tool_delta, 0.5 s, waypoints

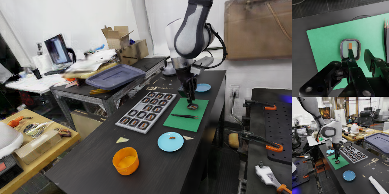R 132 391 623, 10 99 -9, -67 0 -74, 24. Camera 450, -10 47 88, 98 22 0

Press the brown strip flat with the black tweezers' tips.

R503556491508574485504
